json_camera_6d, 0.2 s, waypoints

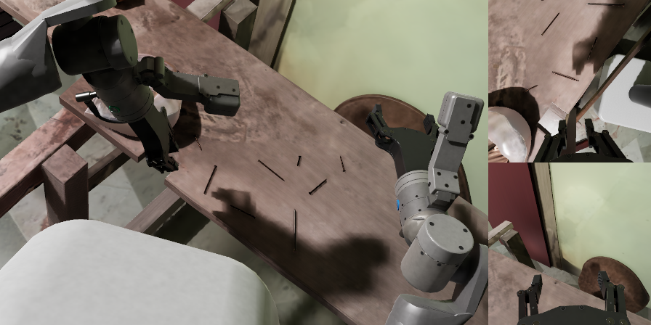R 231 -66 901, 5 -67 74, 98 18 11, 72. L -106 -9 903, 24 47 85, 6 87 -49, 25. Camera 876, 17 -49 -86
{"right": {"position": [0.231, -0.066, 0.901], "rotation": [0.208, -0.716, -0.667, 0.977, 0.184, 0.107], "gripper": 0.072}, "left": {"position": [-0.106, -0.009, 0.903], "rotation": [0.970, -0.165, -0.177, 0.058, 0.867, -0.494], "gripper": 0.025}}

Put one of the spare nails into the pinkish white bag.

{"right": {"position": [0.231, -0.066, 0.901], "rotation": [0.208, -0.716, -0.667, 0.977, 0.184, 0.107], "gripper": 0.072}, "left": {"position": [-0.062, 0.014, 0.918], "rotation": [0.989, 0.077, -0.127, -0.132, 0.850, -0.511], "gripper": 0.024}}
